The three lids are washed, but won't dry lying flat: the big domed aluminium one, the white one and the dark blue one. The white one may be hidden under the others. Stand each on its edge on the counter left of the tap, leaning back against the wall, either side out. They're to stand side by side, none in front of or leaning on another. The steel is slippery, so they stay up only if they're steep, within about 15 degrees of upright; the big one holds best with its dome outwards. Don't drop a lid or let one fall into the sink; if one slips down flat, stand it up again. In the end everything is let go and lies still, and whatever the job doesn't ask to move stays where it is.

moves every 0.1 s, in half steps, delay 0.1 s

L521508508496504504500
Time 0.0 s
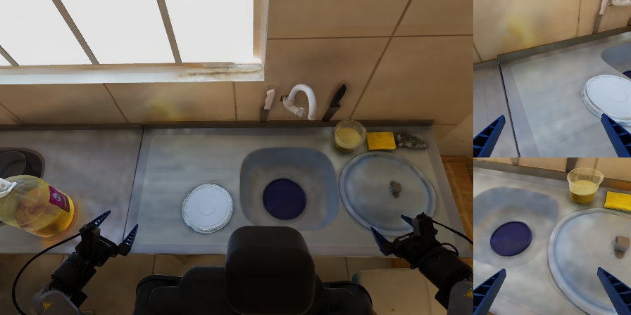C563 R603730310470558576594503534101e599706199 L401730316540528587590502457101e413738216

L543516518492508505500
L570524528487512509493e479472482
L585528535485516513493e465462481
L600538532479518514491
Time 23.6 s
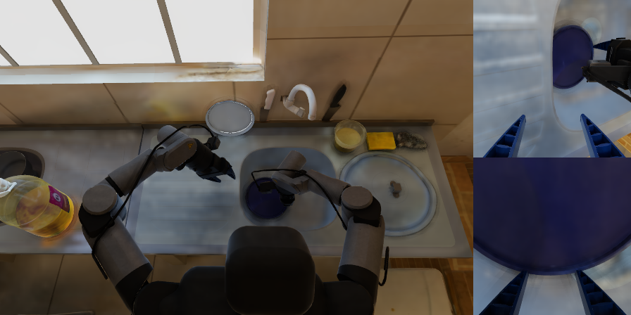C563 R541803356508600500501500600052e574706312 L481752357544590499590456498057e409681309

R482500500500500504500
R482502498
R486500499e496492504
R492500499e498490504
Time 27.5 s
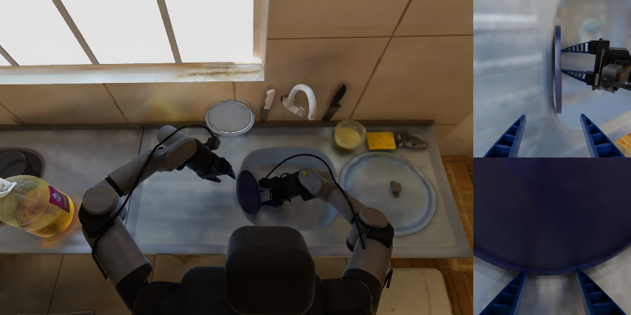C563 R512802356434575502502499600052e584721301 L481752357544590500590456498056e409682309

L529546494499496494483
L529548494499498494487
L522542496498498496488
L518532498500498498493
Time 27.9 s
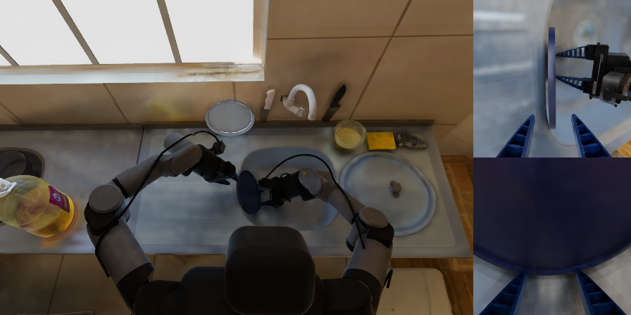C563 R512802356434575502502499600052e584721301 L487760357548588501588452500037e410686310

L514528499500498498494
L514528497
L512528499500500500495
L512524501
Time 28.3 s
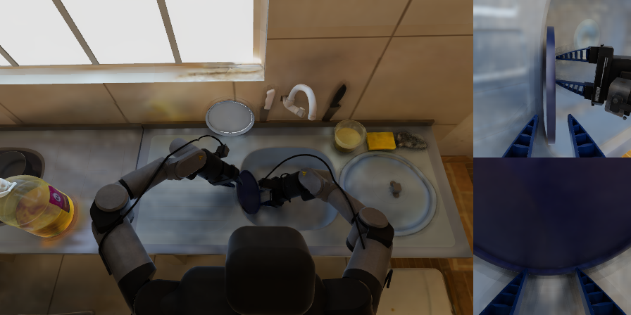C563 R512802356434575502502499600052e584721301 L490766357549587501587451501030e412689311

L506516499498500500471
L500506500498500500472
L498502500500500500486
L500500500500500500493
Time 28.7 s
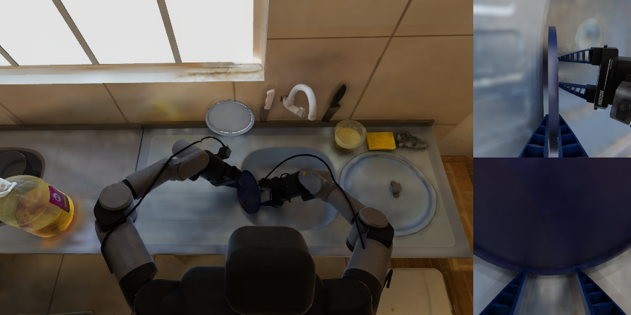C563 R512802356434575502502499600052e584721301 L491768357549587501587451501007e413691312

L500500500500498500493
L500500500500498500493
hold
hold
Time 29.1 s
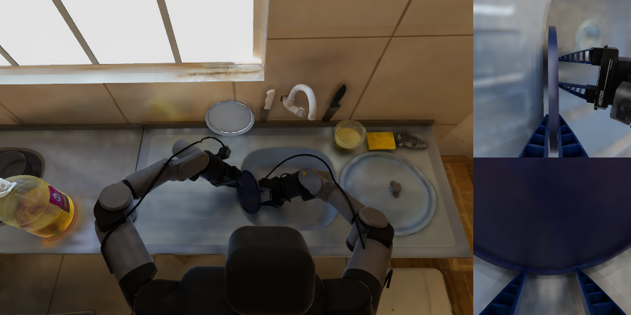C563 R512802356434575502502499600052e585721301 L491768357549587501587451501007e413690312

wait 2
R520478500 L492480499
R538458499 L484460499
R552444504 L478446502
R552442504 L478444504
R558434505502508500500 L474430504502502500493
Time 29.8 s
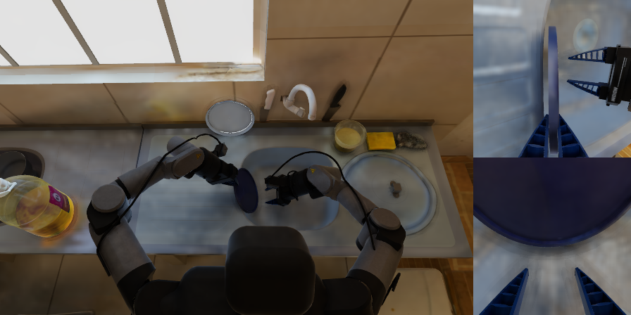C563 R519794355434575501502500600052e591716299 L488761356549587501587451502007e410686310

R564430505502514500500 L468418501502504502493
R578422505502522500500 L464408503504504502493
R588414505502530502500 L462406503504504502493
R594410506502532502500e570446436 L453410510508512505493e489470487
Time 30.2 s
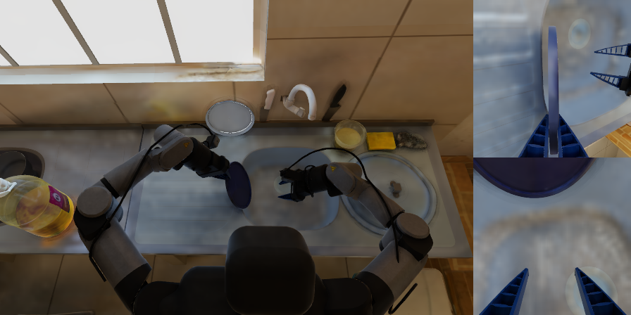C563 R532779356434575510515500599052e604707292 L481745356548588500588452499007e407679308

R594412504502530500500e558446435 L444416517511518507493e497472492
R592412504502530500500 L439440529517526513493
R594412504502532500500 L435464537521534518493
R602422499500536500500 L437482537520536520493
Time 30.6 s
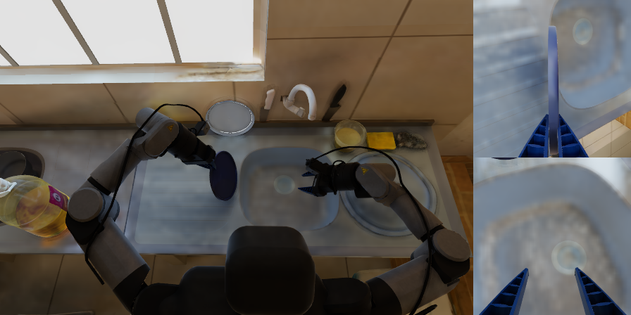C563 R553758357438574527540500592052e616692277 L467731361539592502589463475007e407673306

R609430495500540498500 L439488537520536520493
R620448486498544496500 L441492537520536520493
R626458480496546496500 L441494537520536522493e516472501
R633474475495548494500 L445496536520538522493e514470499
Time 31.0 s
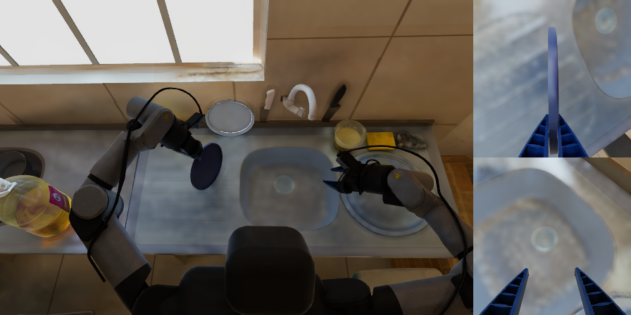C563 R573747356447574542563501578052e620676264 L456729368528596506584479449007e410671308

R633482473495550492500 L445494538520536522493
R635490467493550491500 L447496538520536522493
R635492467493550493500 L451498536520536520493
R625500466494548496500e472438480 L457500535520536520493
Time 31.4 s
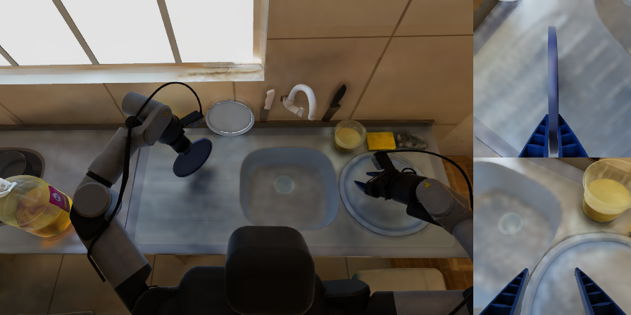C563 R599742351467577555586501550052e617659254 L445729375515598515567501426007e411667307

R617508466496546496500e475452486 L457500535520536522493e495482490
R610522459496544496500 L461502535518538522493e495482490
R600526460498542498500 L459500535520538522493
R575520470498532498500 L463502535520538520493
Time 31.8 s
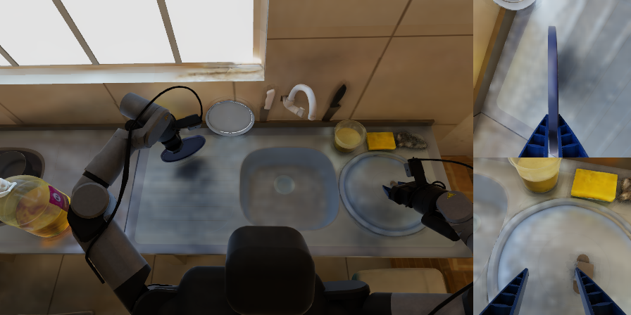C563 R623745344488579561598500519052e613651251 L437729383506596527541522412007e410665306

R556514479500522500500 L463504533520536520493
R531508489500512500500 L463506531518534520493
R510502497 L465506529516534519493
L472506524513526515493
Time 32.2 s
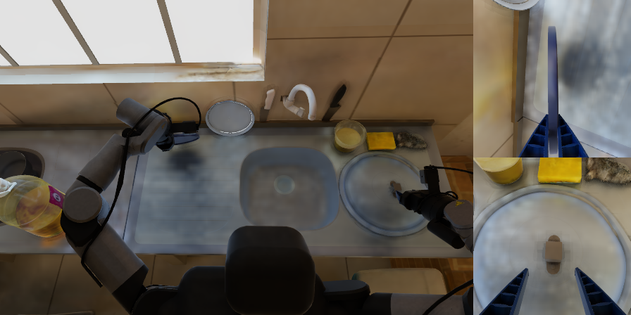C563 R632748341497579561600500505052e613650249 L430730391502592540511540409007e406666303

L479506516509518511493
R504496500 L489502507506510504493
R504498500 L494502499
R502498500
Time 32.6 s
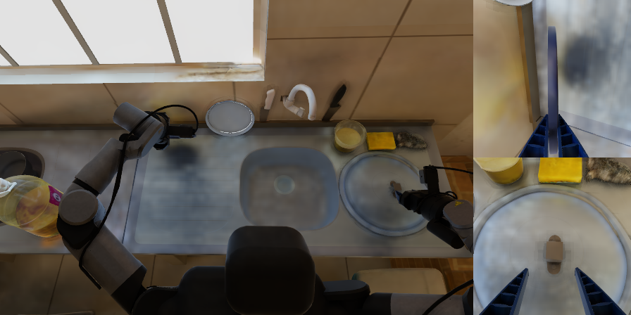C563 R632748341497579561600500505052e613650250 L427730394502589546498546411007e404667302

hold
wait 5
L498506520496500502493
L499512540492500501493
L504514549490498499493
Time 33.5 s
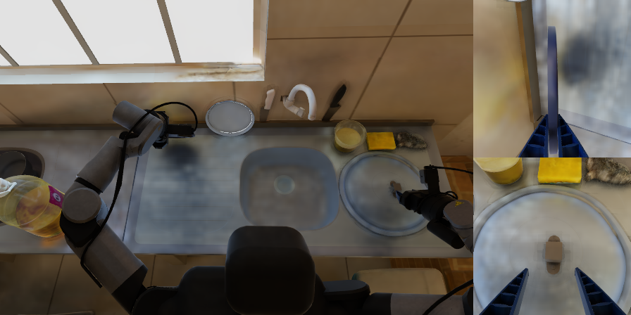C563 R632747341497579561600500505052e613650249 L426732398501590543497543410008e408669305

L504514549490498499493
L503516530
L503516512
L501508508500498500514
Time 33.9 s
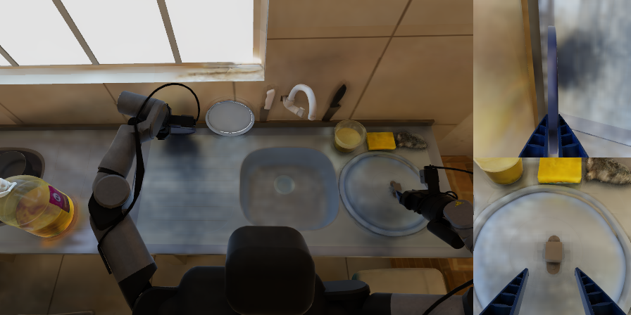C563 R632747341497579561600500505052e613650249 L426734404501592539498539408008e418672313

L503500512500500500510
L502490520508500499515
L504480526516500497508
L501476534524500500505
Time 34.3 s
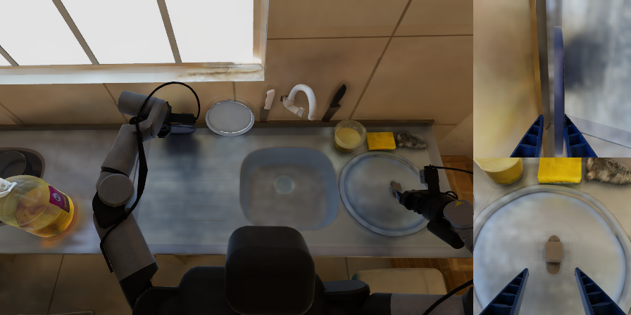C563 R632747341497579561600500505052e613650249 L426733407501590543498543410021e419673313

L501476540530500501500
L500484542530500501500
L498490544530500501500
L500496542530502501500
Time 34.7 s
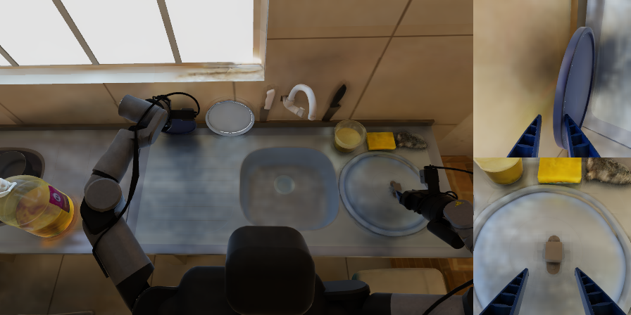C563 R632747341497579561600500505052e613650249 L427728416501579562499562421024e413672310

L499502538528500500500
L498506528520500500500
L500508520514502499500
L497504510508500501500
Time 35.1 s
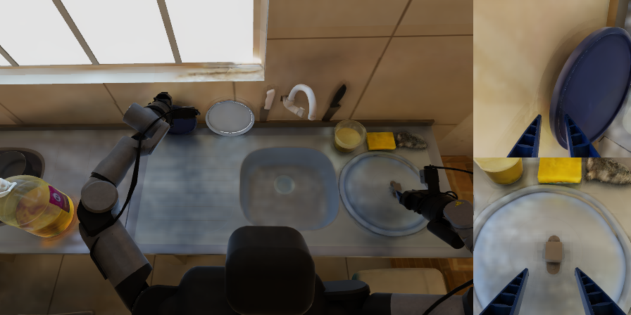C563 R632747341497579561600500505052e613650249 L427727425502565576499576435024e410674309

L498504500
hold
hold
hold
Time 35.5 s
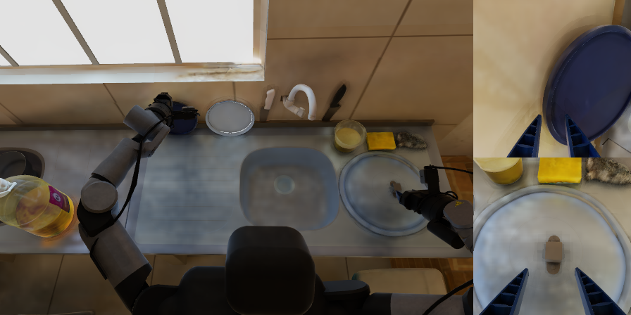C563 R632747341497579561600500505052e613651250 L427728425502564577498577436024e409674308

R501516512500502500500 L500484482
R502534524500506500500 L499466462
R498544528500506500494 L498454448500500498509
R496544524500506500494 L497454440498500496509
R496538520498504502493 L488468429491498487510
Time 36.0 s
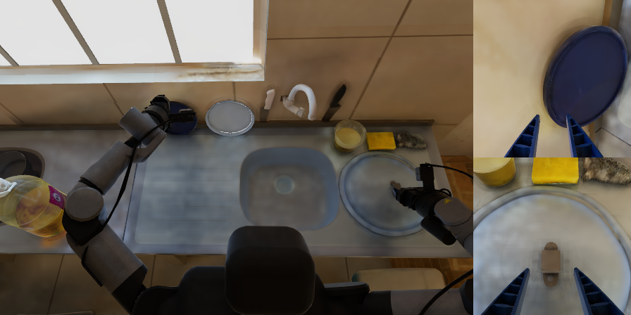C563 R633753346500578562600499501048e615654254 L426722416502565576500576435030e403669302

R499534516 L483478420486496479506
R501528514498500502495 L472496407478492470509
R499528514 L466508401473490464506
R497518508 L460522398469490461508e453512436
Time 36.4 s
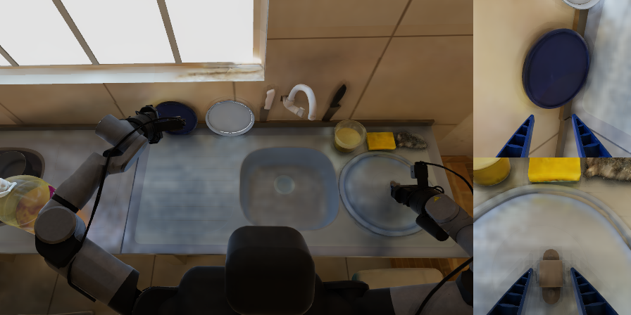C563 R632759350500579562600499501040e617658259 L421720395514575565518563424042e392666288

R498510498 L460526398469490459506e457514438
R500504498500500500460 L460532400471490459506
R500502500500500500460 L458536402471488461500
R498502500500500500475 L458542404469488461500
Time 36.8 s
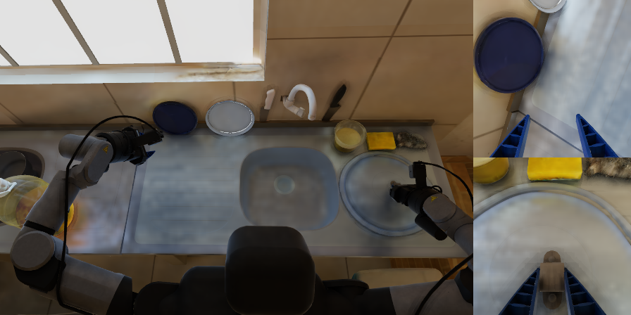C563 R632760350500579561600499501025e617660259 L414726374533580549538537415049e385667276

R498502500500500500476 L460546404471490463500
R498502498500500500476 L461548412473490468500
R498502498500500500476 L464544421474490470500
L471534441482492478505
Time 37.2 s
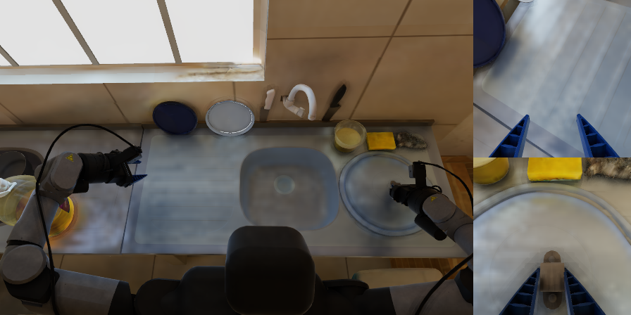C563 R632760350500579562600499501025e617660259 L408733358549578538548512413049e382667269

L477526458487494485505
L490514479493496491500
L493506493
hold
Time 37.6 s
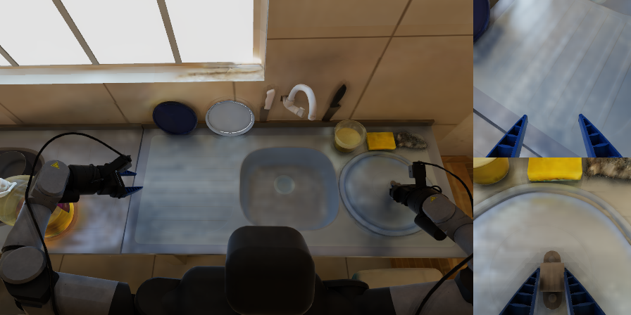C563 R632760350500579562600499501025e617659259 L405737351555576533551500414054e381668267

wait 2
R499480484
R499460470
R484446473502490500490
R467442481506478499490
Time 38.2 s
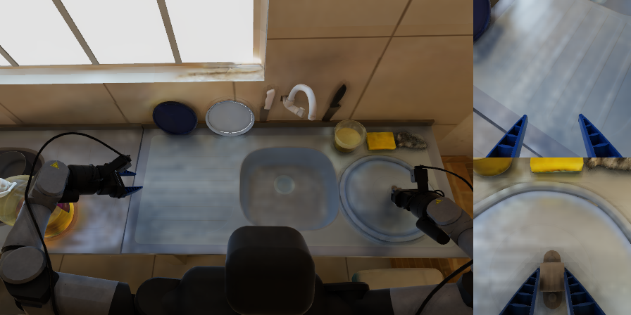C563 R631757344499580560600500503025e616656256 L405737351555576533551500414054e381668267

R441458489506464501490
R424472496504452500490
R416480499504448502490
R416484499504448502490
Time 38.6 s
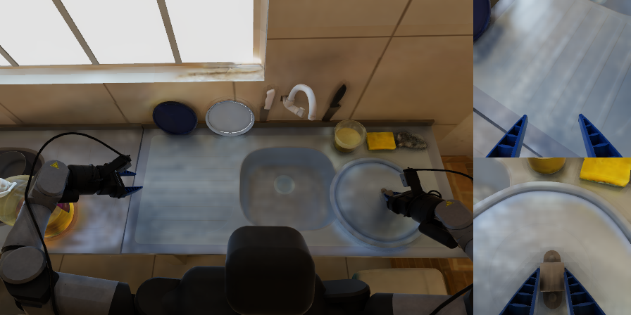C563 R615751339478580556593500537025e616654250 L405737351555576533552500414054e381668267

R414484499504450500490
R412484499504448498490
R393484503504446500490
R385486508502448500490
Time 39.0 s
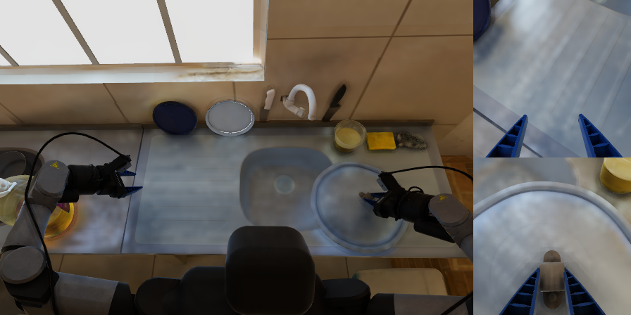C563 R598750337460580545575500566025e617658251 L405737351555576533552500414054e381668267

R374486514502452502490
R370488519504458502490
R367488525504466502490
R367486531506470502490
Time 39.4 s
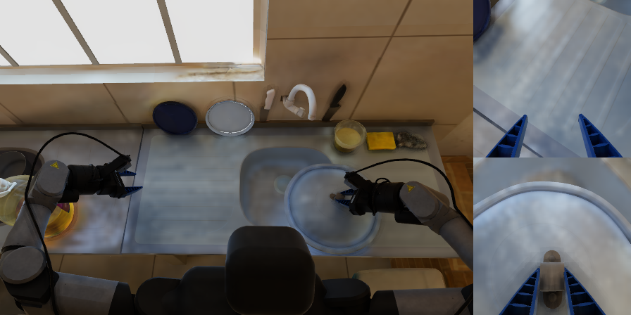C563 R573750337448580529550501586025e620667258 L405737351555576533552500414054e381668267

R365486533506472502490
R365486533506474502490
R363484533506474502490e472600592
R365486531504474502490e456596599
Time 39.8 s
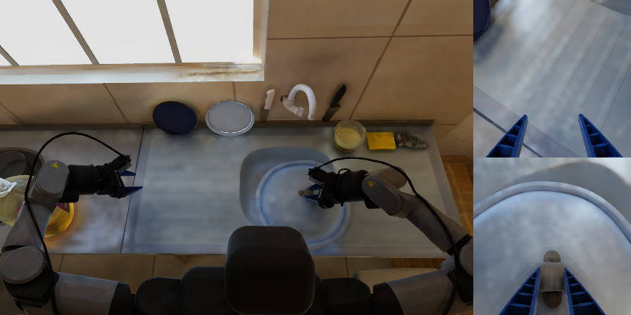C563 R547751342443580519532501595025e618682273 L405737351555576533552500414054e381668267

R363484533503476506490
R365488531504478504490
R365490529504480502490
R367492527502482502490
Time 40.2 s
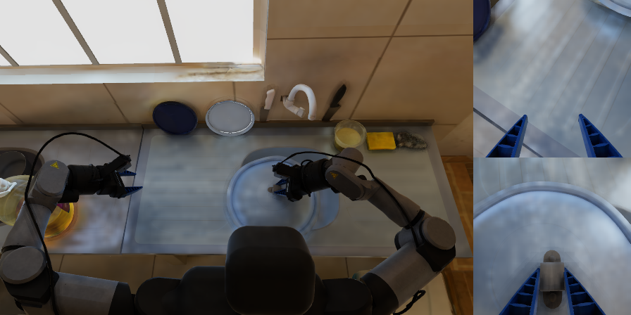C563 R517751347440580508514500599025e604698294 L405737351555576533552500414054e381668267

R367494525502484502490e399532578
R368496523502484502490e392528569
R364496521502486504490
R366498523502488502490
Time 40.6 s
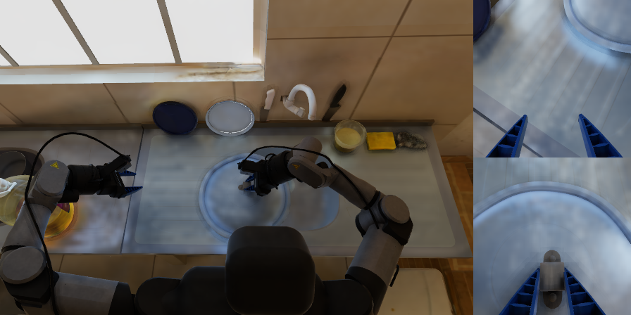C563 R494752350439580502503500600025e586703307 L405737351555576533552500414054e381668267

R366498521502486502490
R366498521502486502490
R378498520500488502490
R388498517500490502490
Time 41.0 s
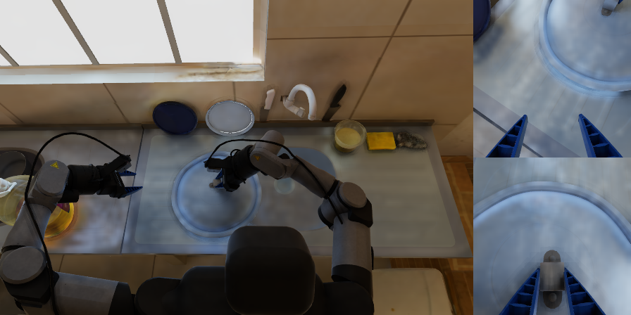C563 R468753353439579496492500600025e561703315 L405737351555576533552500414054e381668267

R415498513
R439502509500498500490
R463508509
R475514506
